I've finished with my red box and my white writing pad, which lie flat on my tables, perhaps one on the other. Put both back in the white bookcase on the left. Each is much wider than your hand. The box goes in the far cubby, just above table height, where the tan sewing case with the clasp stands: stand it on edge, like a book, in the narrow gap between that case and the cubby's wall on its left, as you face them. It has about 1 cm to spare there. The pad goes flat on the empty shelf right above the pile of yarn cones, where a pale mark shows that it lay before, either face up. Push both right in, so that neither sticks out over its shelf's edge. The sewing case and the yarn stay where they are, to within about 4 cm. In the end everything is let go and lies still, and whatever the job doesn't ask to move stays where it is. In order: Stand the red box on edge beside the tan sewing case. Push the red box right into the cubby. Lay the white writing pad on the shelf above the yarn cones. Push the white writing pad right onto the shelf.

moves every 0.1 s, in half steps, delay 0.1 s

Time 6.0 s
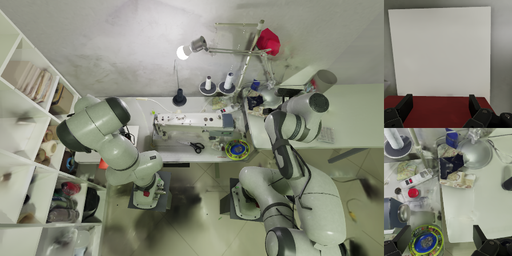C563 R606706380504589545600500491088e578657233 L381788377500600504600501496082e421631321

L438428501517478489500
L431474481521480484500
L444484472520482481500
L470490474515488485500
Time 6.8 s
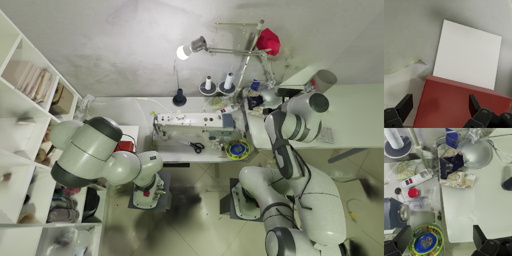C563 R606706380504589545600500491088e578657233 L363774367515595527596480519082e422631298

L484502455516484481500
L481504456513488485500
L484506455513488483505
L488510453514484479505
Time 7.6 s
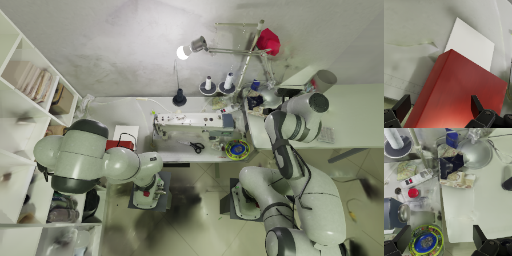C563 R606706380504589545600500491088e578657233 L358775348529582550582452531087e415633300

L488514443520480477500
L493518455518482477500
L495518458522478476500
L496510454526476478500
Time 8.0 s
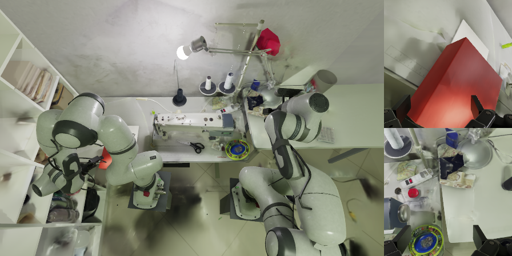C563 R606706380504589545600500491088e578657233 L357780337533569565567435535087e401639330

L499510458524478480500
L504522470520480477500
L506524476520480477500
L506516476522480478500
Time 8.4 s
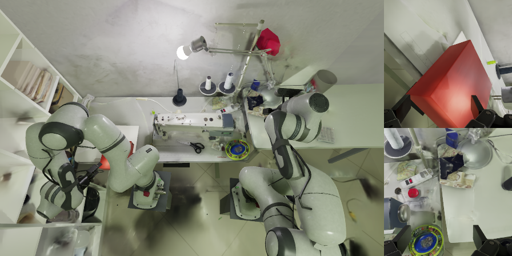C563 R606706380504589545600500491088e578657233 L358782329530551580549420533087e383651330

L506514474522478478500
L510518481522480480500
L511520487524480480500
L513518493524480478500
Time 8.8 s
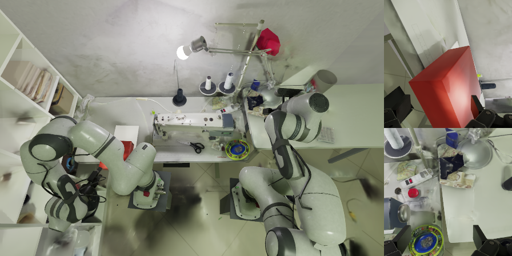C563 R606706380504589545600500491088e578657233 L360785325523534591531408526087e369663323

L513518491524480478500
L512516495522482480500
L512514499519486483500
L510512503515490487500
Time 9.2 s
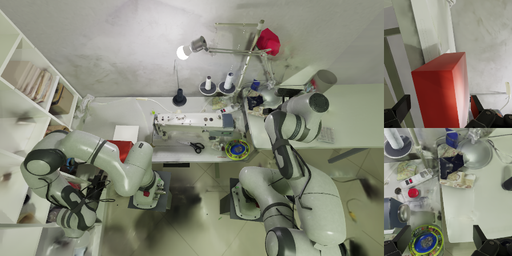C563 R606706380504589545600500491088e578657233 L363788324513515598513402513087e360675314

L508508503513492489500
L508508503513492489500
L510508503513490489500
L510510503513490489500
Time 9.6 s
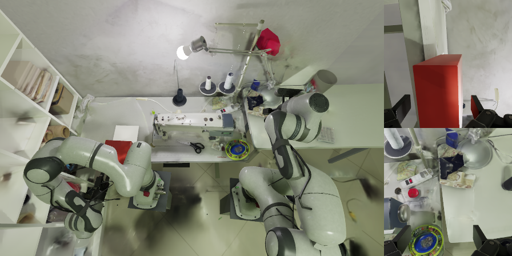C563 R606706380504589545600500491088e578657233 L366790324507505600504400504087e357682309

L504506502509494493500
hold
hold
hold
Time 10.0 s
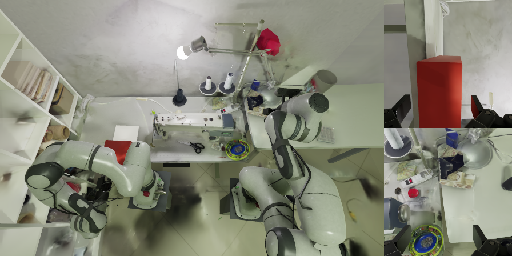C563 R606706380504589545600500491088e578657233 L366791325503500600500400500087e355687306

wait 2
L489502507508504501500
L479506514518508501500
L485508533514508499500
L499508542
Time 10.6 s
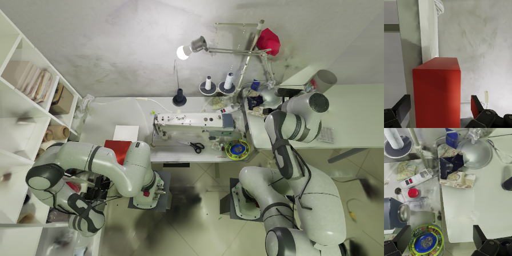C563 R606706380504589545600500491088e578657233 L364791327507493600500400493087e354689306

L507496541
L503496534
L500500526
L500502522
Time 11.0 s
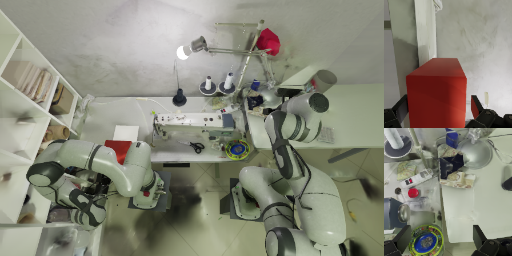C563 R606706380504589545600500491088e578657233 L364791335507492599500400492087e355688309

L502500520
L501500518
L501500516
L501502512
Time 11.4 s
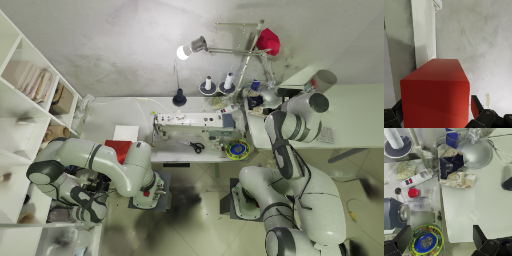C563 R606706380504589545600500491088e578657233 L365791339507492599500400492087e355687310

L501500512
L501500514
L499500510
L500502506500500500460
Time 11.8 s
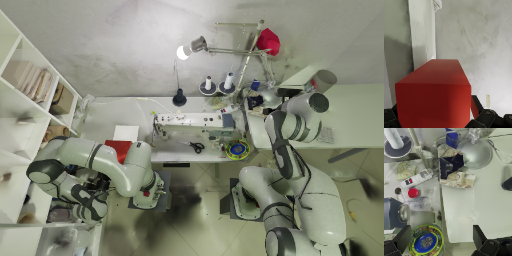C563 R606706380504589545600500491088e578657233 L365791341507492599500400492087e355686311

L500502500500500500460
L500502500500500500460
L500500500500500500460
L500500500500500500460
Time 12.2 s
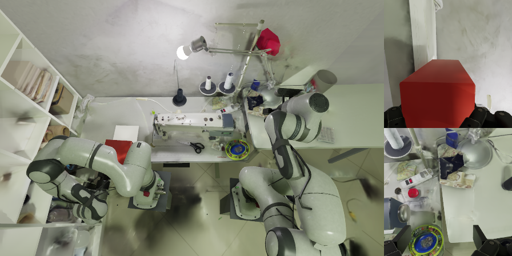C563 R606706380504589545600500491088e578657233 L365791341507492599500400492074e355686312

L500500500500500500460
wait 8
L500484502
L498468502
L496446506498500500490
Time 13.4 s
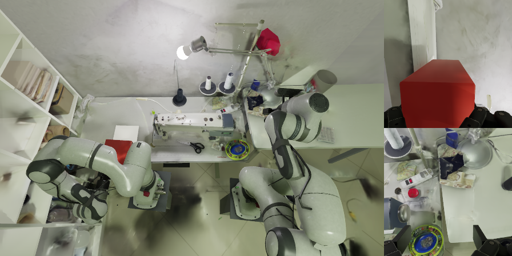C563 R606706380504589545600500491088e578657233 L365790341507492599500400492074e356684312

L493438508496500500490
L482444527488504501490
L473454540482506501490
L455452561472506504490
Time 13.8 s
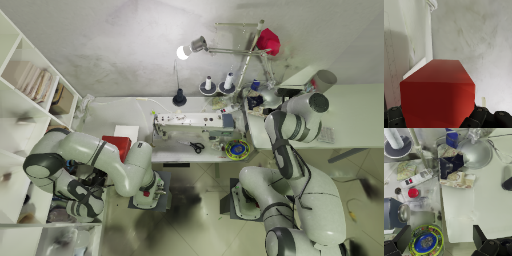C563 R606706380504589545600500491088e578657233 L362779344509498600501400498074e364669315

L448446570470504504490
L444442578463502505490
L443442582463502507490
L447442582463500511490
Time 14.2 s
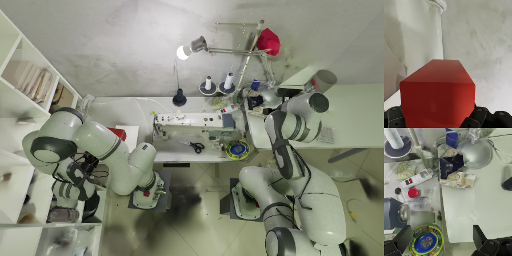C563 R606706380504589545600500491088e578657233 L351769359513522597505402522074e385647321

L451438582465498513490
L458440579465494513490
L464442579467492515490
L470442578467490515490
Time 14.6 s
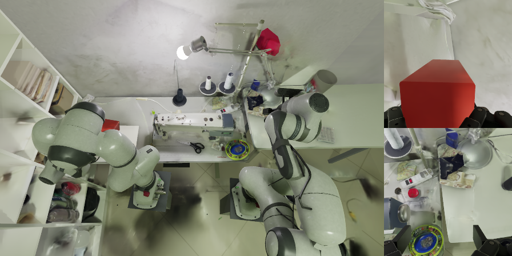C563 R606706380504589545600500491088e578657233 L340756375508548587515413546074e411633313

L472444576467490515490
L478442577469490518490
L480442575469488518490
L486446571468486520490
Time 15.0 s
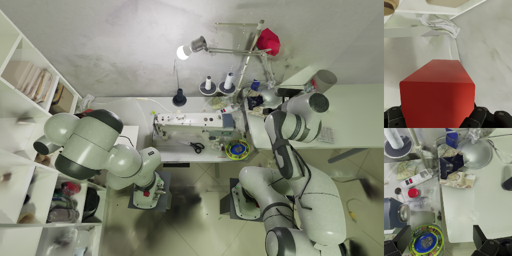C563 R606706380504589545600500491088e578657233 L335744391494567574521429567074e424630305

L491446569470486520490
L495450568470484520490
L499458560473484518490
L497474538481490513490
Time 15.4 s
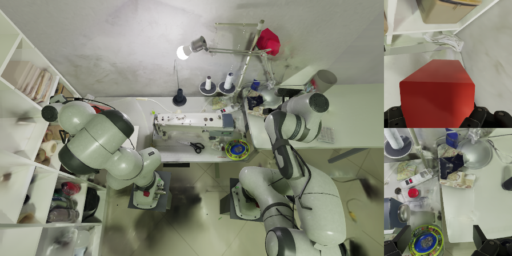C563 R606706380504589545600500491088e578657233 L333734405477579557523448582073e429630307

L497480538483490517490
L493482538480490519490
L499482540485492517490
L495492534484492519490
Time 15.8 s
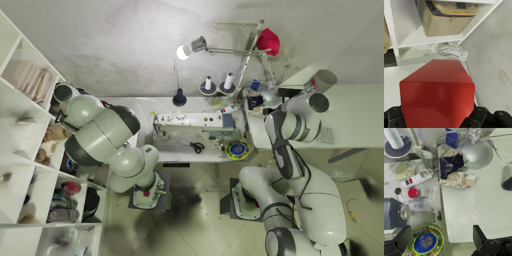C563 R606706380504589545600500491088e578657233 L333729413464582544523462590073e432630312

L486498523482492523490
L494498530486494521490
L488502531486496523490
L481510517486498525490
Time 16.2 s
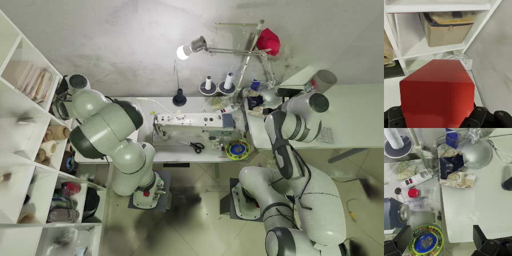C563 R606706380504589545600500491088e578657233 L332728418451580534524476594073e433630318

L483512517488498521490
L482514521488500523490
L477518514486500527490
L481514515492500523490
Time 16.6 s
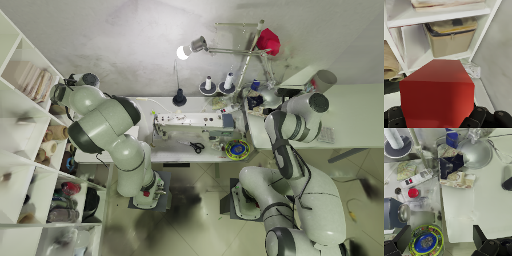C563 R606706380504589545600500491088e578657233 L329731419438574525527490596073e429631322

L485518511496498524490
L484526497495498532490
L493536489501494540490
L505536490509494539490
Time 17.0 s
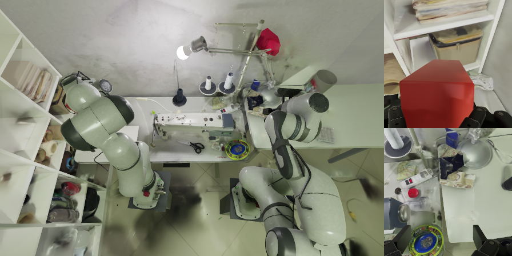C563 R606706380504589545600500491088e578657233 L326737419423561521526501596073e423632324

L506532480509492537490
L505530482511492537490
L503532488509490537490
L501532490507488539490
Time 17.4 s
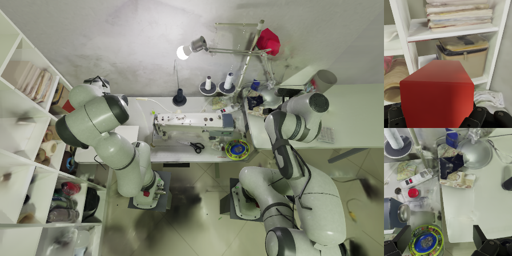C563 R606706380504589545600500491088e578657233 L327743414409536519520501598073e416634327

L498530494507484537490
L496526496505484535490
L494520500502482530490
L492516503502482528490
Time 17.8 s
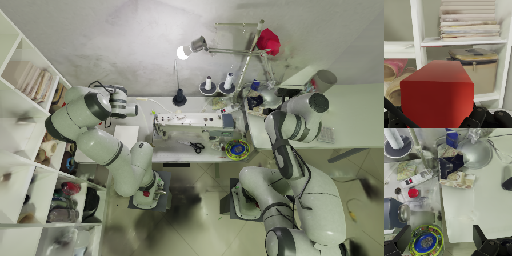C563 R606706380504589545600500491088e578657233 L327749412401511509509500600073e398643336

L493510508500482522490
L494510506499482516490e455558543
L494504504499486510490e466544525
L496502502499490508490
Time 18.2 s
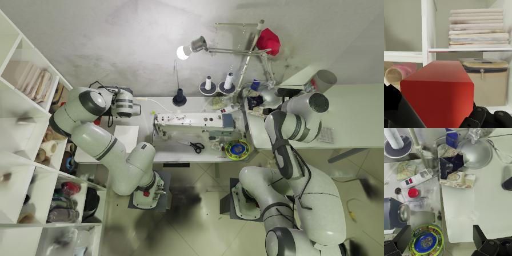C563 R606706380504589545600500491088e578657233 L325751413400497497497499600073e388654346

hold
L504498502
hold
hold
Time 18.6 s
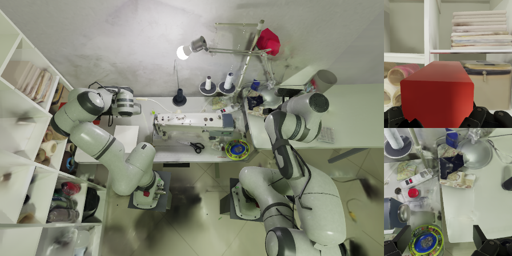C563 R606706380504589545600500491088e578657233 L325752413400495495495499600073e385658348

hold
hold
hold
hold
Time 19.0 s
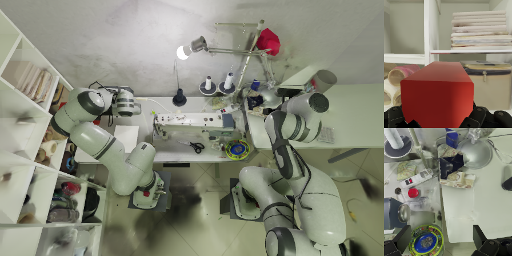C563 R606706380504589545600500491088e578657233 L325751413400495494495500600073e385658348

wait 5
L494496502
L490492501500500498490
L480494500
L476496498
L470498500
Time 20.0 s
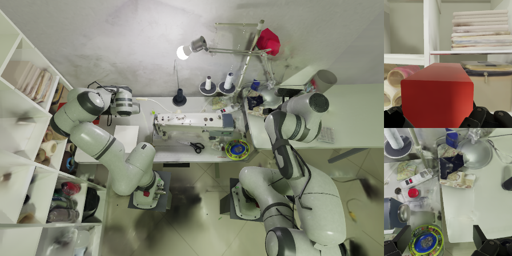C563 R606706380504589545600500491088e578657233 L322751413400495494494500600073e385657347

L468500499e479506482
L462500501e477508480
L456502499
L448504498
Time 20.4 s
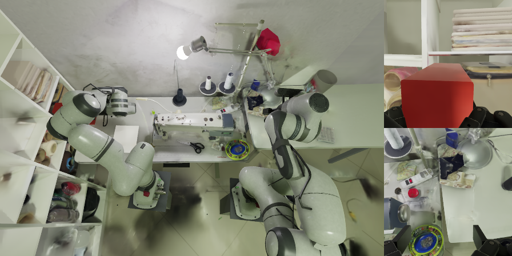C563 R606706380504589545600500491088e578657233 L315750412400495494494500600073e382658344

L444502502
L438504499
L436506499
L438506499498502498490
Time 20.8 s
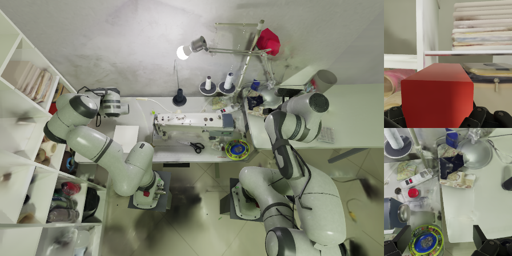C563 R606706380504589545600500491088e578657233 L304751412400495494494500600073e379660342

L444504502
L462502503
L470504502
L474504502
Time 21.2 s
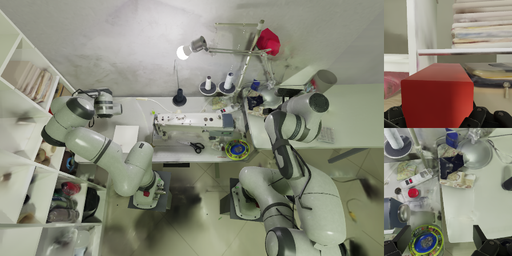C563 R606706380504589545600500491088e578657233 L294751411400496494494500600073e376661340

L470504500
L474504500e483510485
L484504503e485510485
L486504501
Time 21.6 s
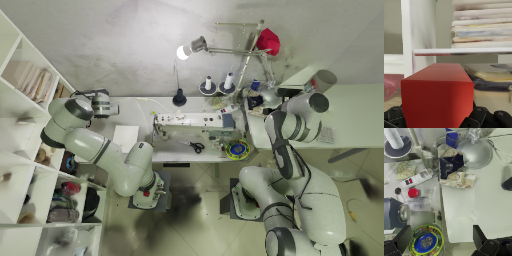C563 R606706380504589545600500491088e578657233 L289751411400496494494501600073e375663339

L486506501
L486506501
L484508501
L486508501
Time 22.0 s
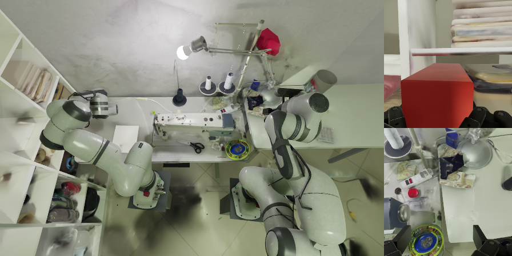C563 R606706380504589545600500491088e578657233 L286752411400495494494500600073e373664338

L492508501
L498508502
L500508500
L500506500
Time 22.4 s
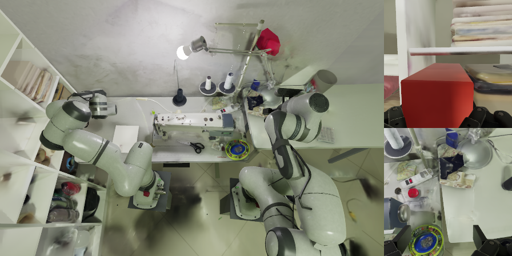C563 R606706380504589545600500491088e578657233 L285752411400495494494500600073e373665338

L500506500
L500506500
L500504500
L500504500
L500504500
L502504500
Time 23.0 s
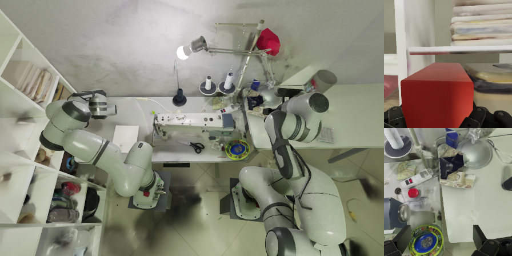C563 R606706380504589545600500491088e578657233 L285752411400496494494500600073e373665338

hold
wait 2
L500502500500500498515
L500502500500500498515
L500502500500500498515
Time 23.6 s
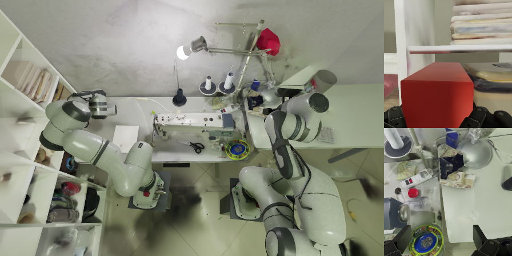C563 R606706380504589545600500491088e578657233 L285753411400497495495500600076e373665338

L500492500502498502508
L498490500
hold
hold
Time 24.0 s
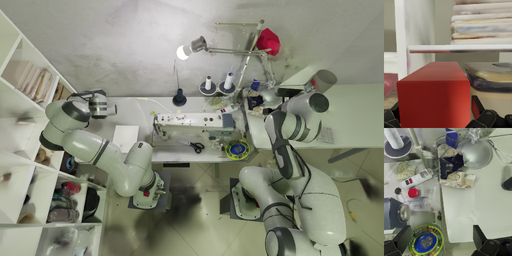C563 R606706380504589545600500491088e578657233 L285753411400497494494500600088e373664338

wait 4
L530500502
L560500505
L578502506
L568504501
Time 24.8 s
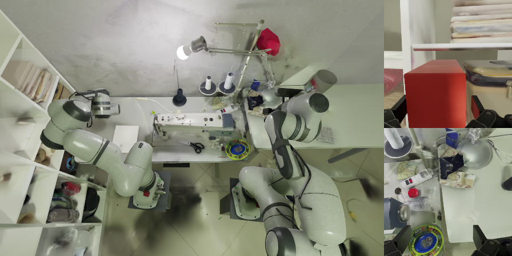C563 R606706380504589545600500491088e578657233 L292753412400497494494500600088e373664339

L536526497500500502500
L516542497500500504500
L504532500500500504460
L500508502500500502460
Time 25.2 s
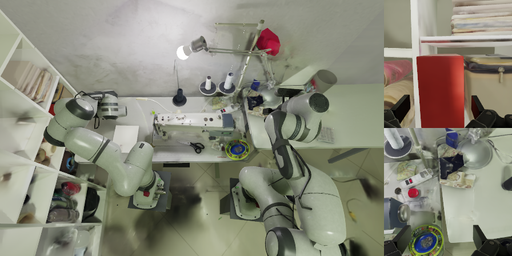C563 R606706380504589545600500491088e578657233 L300759412400496494494500600086e374666342

L498488504500502500460
L500494500500502500465
L502502498500500500475
L500500500502500500485
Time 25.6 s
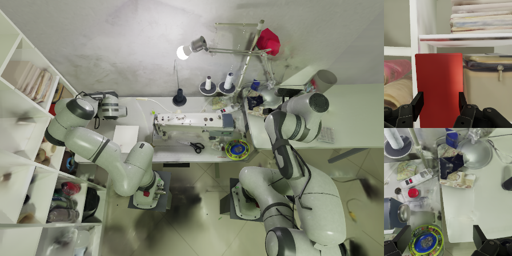C563 R606706380504589545600500491088e578657233 L300759412400495494494501600050e373667343

L500500502500500500495
hold
hold
hold
